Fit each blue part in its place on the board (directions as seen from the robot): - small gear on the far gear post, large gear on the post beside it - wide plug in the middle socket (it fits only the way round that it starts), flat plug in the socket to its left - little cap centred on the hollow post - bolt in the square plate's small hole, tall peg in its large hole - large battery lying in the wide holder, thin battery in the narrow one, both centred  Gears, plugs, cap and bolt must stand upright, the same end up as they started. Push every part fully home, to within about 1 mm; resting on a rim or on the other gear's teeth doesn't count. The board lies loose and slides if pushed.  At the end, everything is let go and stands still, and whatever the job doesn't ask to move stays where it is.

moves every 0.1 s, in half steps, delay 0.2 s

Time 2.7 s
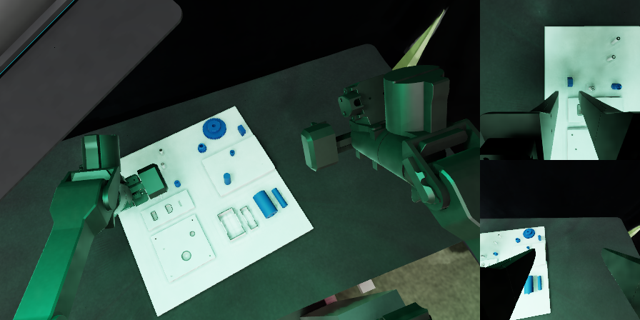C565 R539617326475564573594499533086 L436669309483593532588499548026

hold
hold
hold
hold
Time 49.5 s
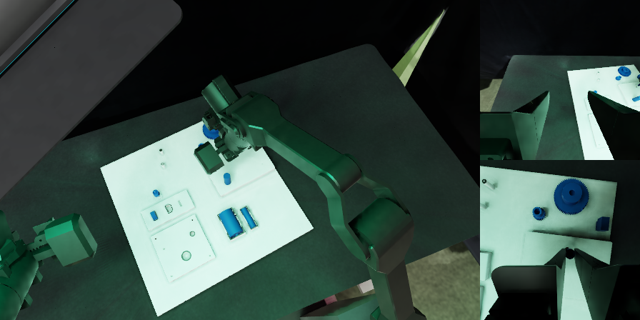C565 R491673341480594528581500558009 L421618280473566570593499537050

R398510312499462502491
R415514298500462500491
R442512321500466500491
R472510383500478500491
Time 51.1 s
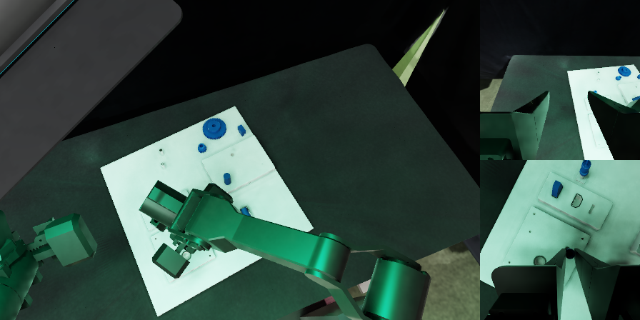C565 R469676292471594519556500583008 L421618280473566570593499537050

R503510499
R500512500
R500510500
R500508500
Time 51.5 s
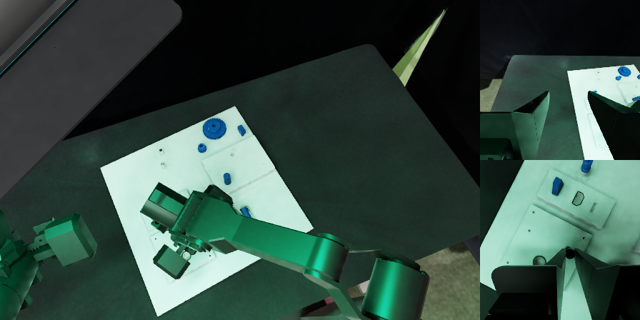C565 R469677292471594519556500583008 L421618280473566570593499537050

R503506499
R503506499
R503504499
R503506499
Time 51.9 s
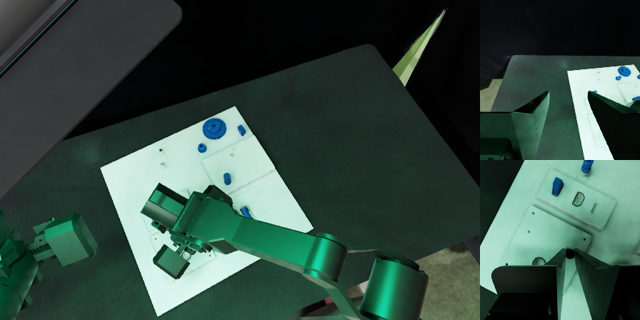C565 R469678292471594520556500583008 L421618280473566570593499537050

R503506499
R503504499
hold
R503504499
R503504499
R501504498
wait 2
R500496500
R500490500
R501492498
R503492499
R502494501
hold
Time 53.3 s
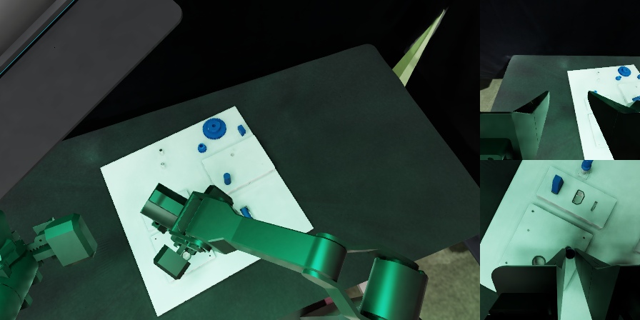C565 R469678292472594519556500583008 L421618280473566570593499537050

R499498502
R497498501
R499500502
R497502501
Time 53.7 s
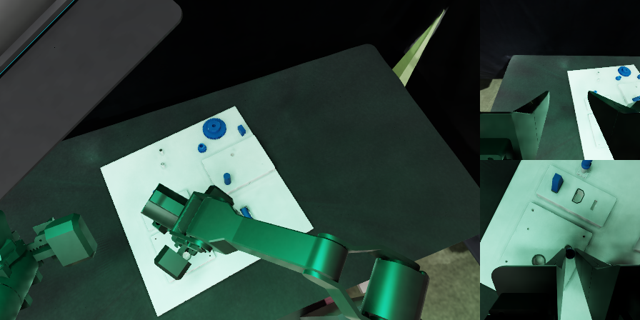C565 R470678292472594519556500583008 L421618280473566570593499537050

R499504502
R499504502
hold
hold
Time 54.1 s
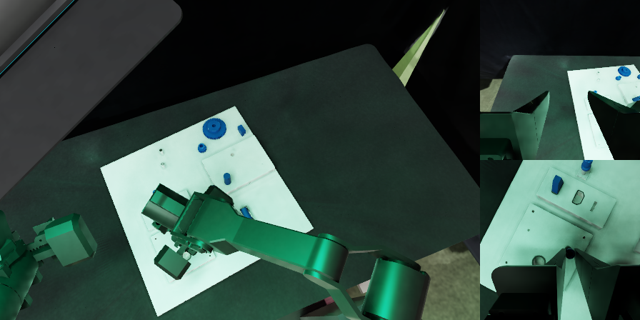C565 R469678292471594520556500583008 L421618280473566570593499537050

R498494499
R498496499
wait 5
R500502500
R500508500
R500506500
R500508500
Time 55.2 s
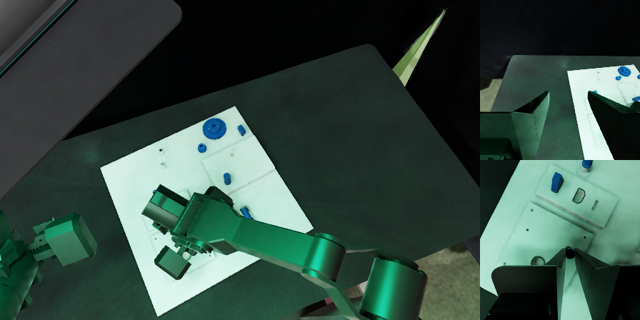C565 R469679292471594520556500583008 L421618280473566570593499537050

R500510500
R501510498
R500506500
hold
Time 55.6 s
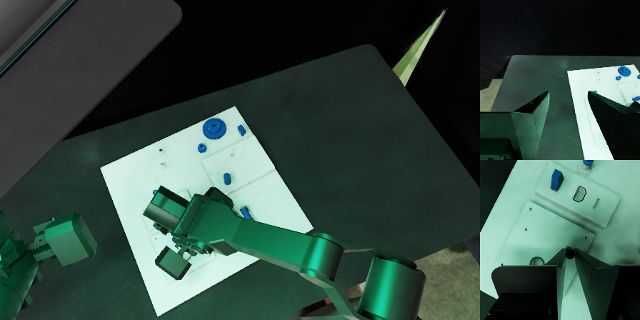C565 R469680292471594520556500583008 L421618280473566570593499537050

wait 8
R500498500502502501514
R503498499
R503498499501500498513
R500496500
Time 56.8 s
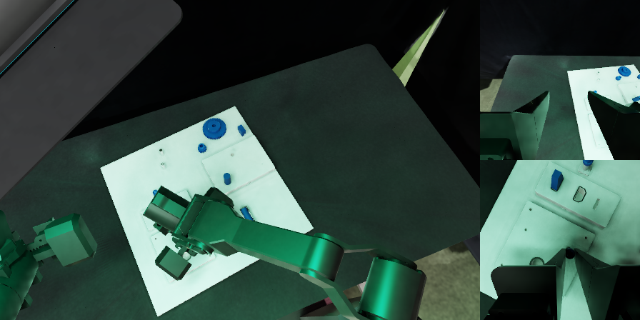C565 R469680292471594520557500582017 L421618280473566570593499537050

R497494501
R497492501
R497494501
R497488501
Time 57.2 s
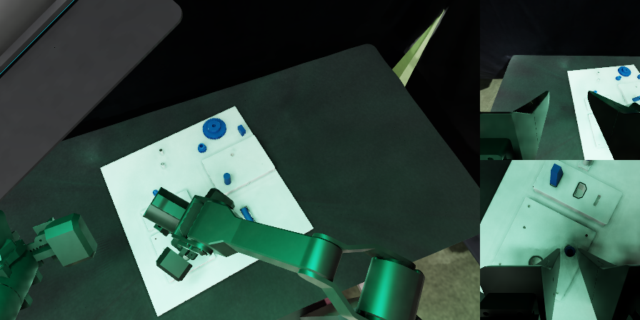C565 R470681292473594520557499582021 L421618280473566570593499537050

R500484500
R500474500500500500512
R500470500500500500512
R500478500499500502505
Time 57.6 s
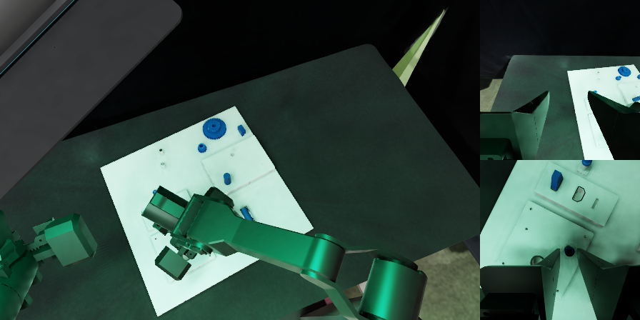C565 R470679292472594520557499582025 L421618280473566570593499537050

R500492500
hold
hold
hold
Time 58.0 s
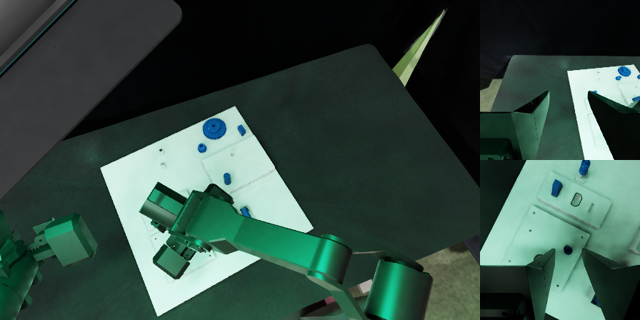C565 R470675292472594520557500582034 L421618280473566570593499537050

R512496518500504500500
R538486564500516500500
R574476612500528500500
R599470634500534500500
R599472619500530500500
R573482577500520500500
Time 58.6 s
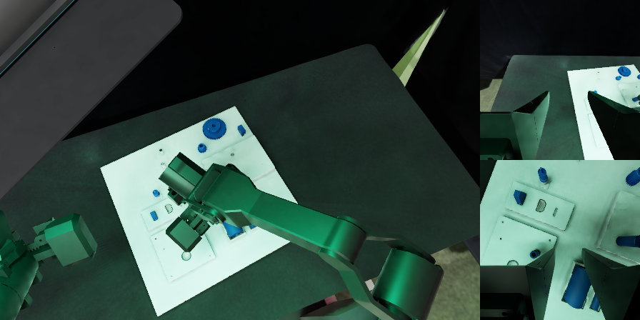C565 R480672307475594523567500574034 L421618280473566570593499537050

R530490531500508500500
R505498504
hold
hold
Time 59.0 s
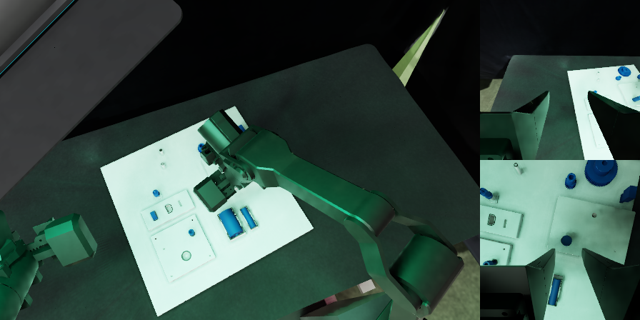C565 R492669320478594526576500566034 L421618280473566570593499537050

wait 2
R498510506
R497522507
R494526508
R494526508500502500500
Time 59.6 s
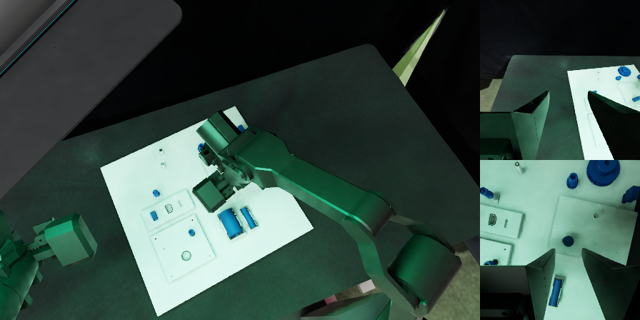C565 R491670321478594526575500566034 L421618280473566570593499537050

R492524508500502500495
R492524508500500500495
R496516505
R497514503
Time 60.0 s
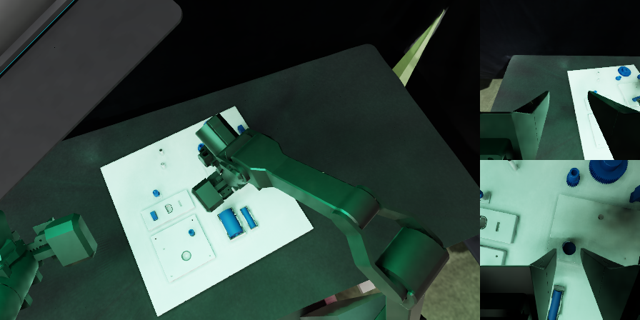C565 R490675322478594526576500565029 L421618280473566570593499537050

R498514504
R498516504
R498512504
R499506502498500499494
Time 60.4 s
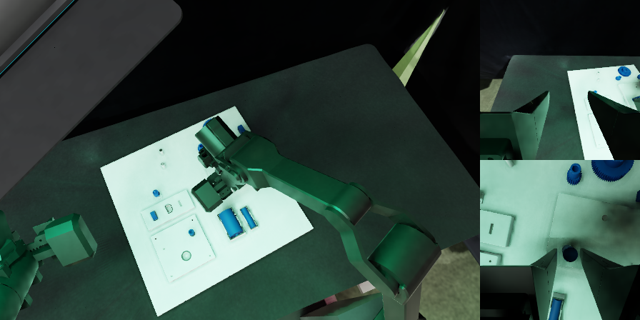C565 R489678323478594526576500565029 L421618280473566570593499537050

R500502500500500500494
R498502499500500500475
R501502498500500500478
R500498500500500500487
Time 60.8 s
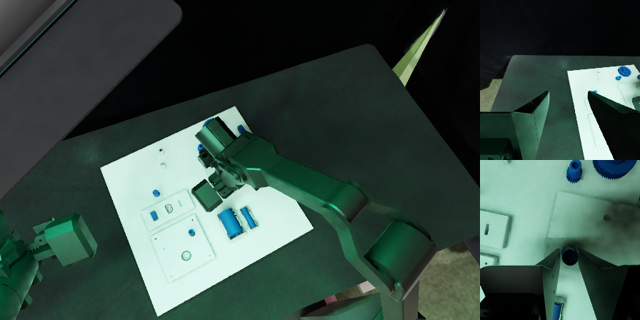C565 R489680324478594526576500565017 L421618280473566570593499537050

R500500500500500500488
R500492500500500500488
R500486500500500500488
R500478500
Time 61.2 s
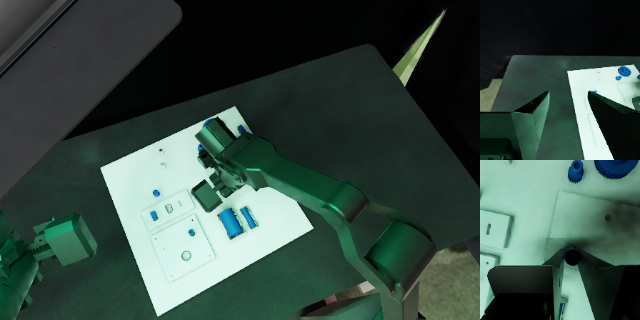C565 R489679323478594525576500565012 L421618280473566570593499537050

R501472498
R500470500
R500472500
R500474500
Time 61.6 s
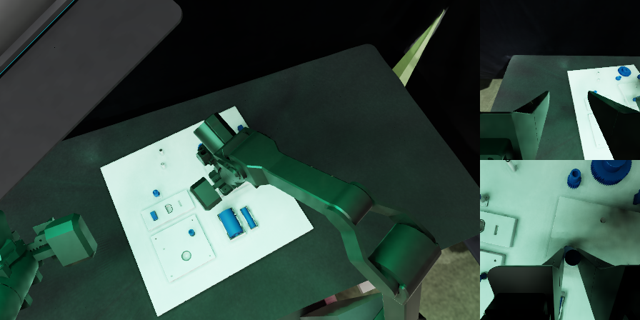C565 R489675323478594525576500565012 L421618280473566570593499537050

R500484500
R500494500
hold
hold
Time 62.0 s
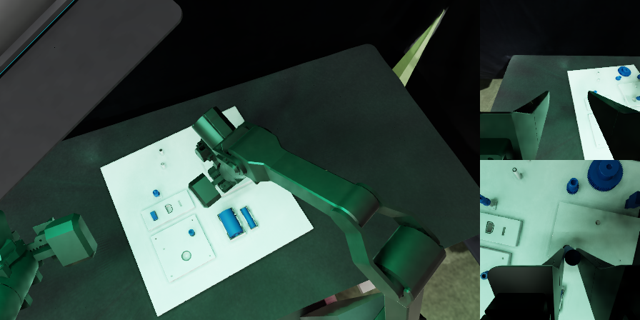C565 R489671323478594526576500565012 L421618280473566570593499537050

R486498483500496500490
R453496438500484500490
R418496377500470500490
R404496333500462500490
R416496322500460500490
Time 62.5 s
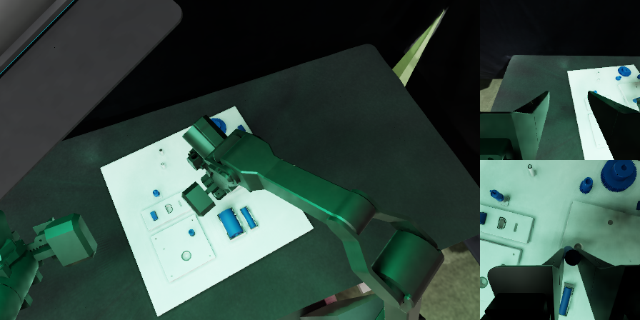C565 R483671316476594524571500570012 L421618280473566570593499537050

R438496340500466500490
R465498394500478500490
R489500456500490500490
R501500494
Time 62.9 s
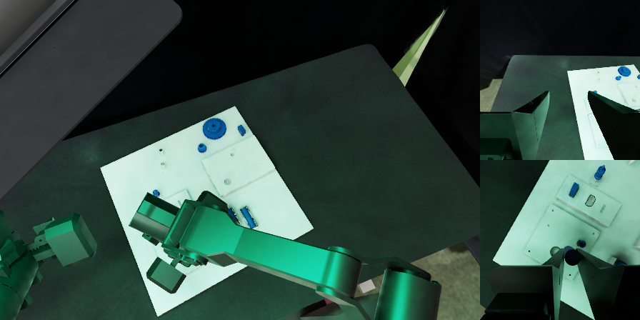C565 R467670283471594517551500586012 L421618280473566570593499537050

R501500503
hold
hold
hold
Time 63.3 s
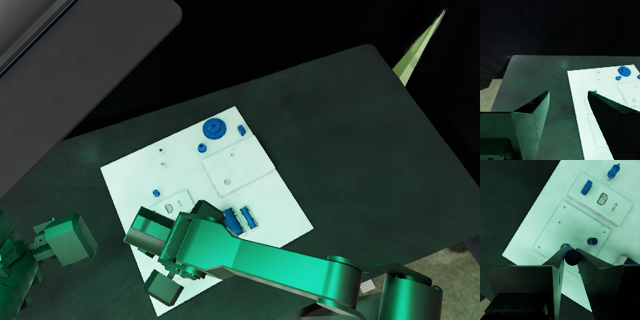C565 R467670281470594517549500587012 L421618280473566570593499537050

hold
R500506500
R501514498
R501516498
R499512497
R499510497
R500510500
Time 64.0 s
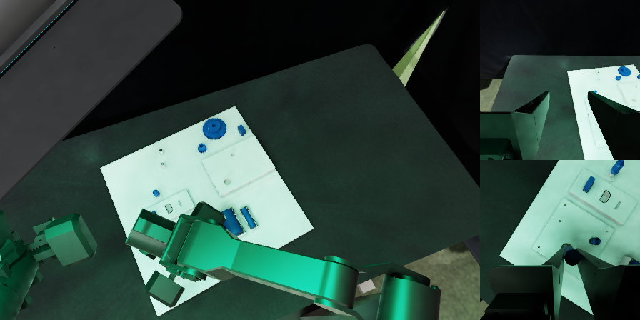C565 R467672280470594517549500587012 L421618280473566570593499537050

R500510500
R500510500
R500510500
R500510500
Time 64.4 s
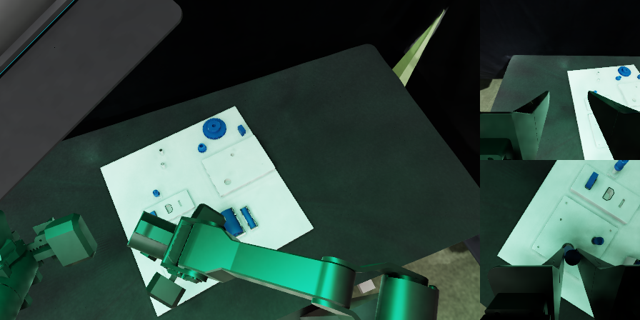C565 R467674280470594517549500587012 L421618280473566570593499537050

R500510500
R500510500
R500508500
R500508500
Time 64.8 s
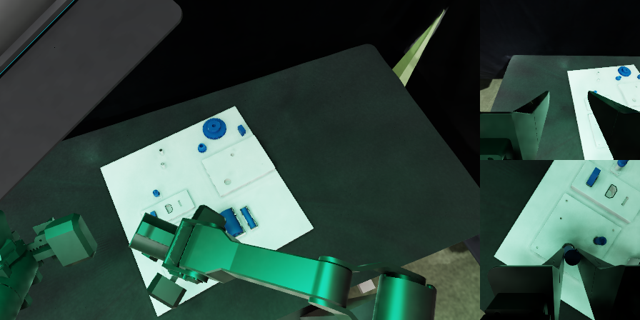C565 R467676280470594517549500587012 L421618280473566570593499537050

R500508500
R500508500
R500510500
R500506500
